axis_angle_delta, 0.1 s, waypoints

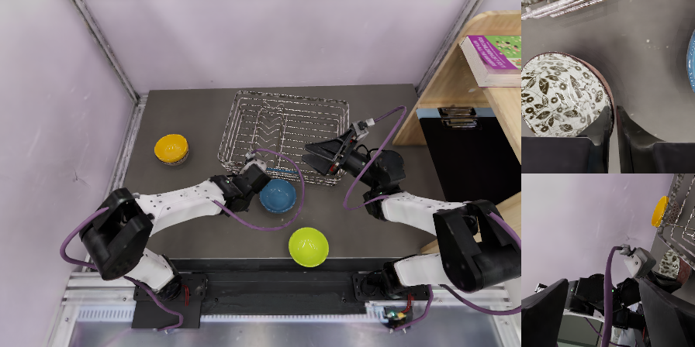R 300 -80 243, 55 82 14, 24 0 -97, 74. L 258 126 53, 59 7 -80, -32 -90 -31, 5. Camera -110 20 854, 49 3 -87, 0 -100 -4

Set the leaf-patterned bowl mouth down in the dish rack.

right position: 0.0 0.0 0.0; rotation: -0.59 0.36 0.73 0.3; gripper: 7.4
left position: -1.3 -0.2 2.6; rotation: 0.48 0.49 -0.73 1.5; gripper: 0.0
